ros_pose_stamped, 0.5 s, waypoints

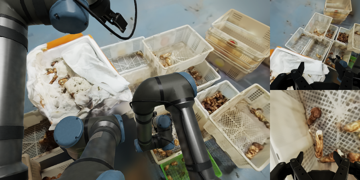R 419 51 108, 23 22 -95, -68 -66 -32, 87. L 378 291 857, 48 0 -88, -2 -100 -1, 88. Camera 0 -84 1250, 42 31 -85, 59 -80 0
right_pose: {position: {x: 0.4191, y: 0.0513, z: 0.1084}, orientation: {x: -0.910, y: 0.381, z: -0.063, w: 0.149}}
right_gripper: {position: 0.0874}
left_pose: {position: {x: 0.3776, y: 0.2908, z: 0.8569}, orientation: {x: -0.969, y: 0.009, z: -0.247, w: 0.001}}
left_gripper: {position: 0.0876}

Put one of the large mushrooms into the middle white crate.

right_pose: {position: {x: 0.4129, y: 0.0488, z: 0.0923}, orientation: {x: -0.905, y: 0.389, z: -0.061, w: 0.162}}
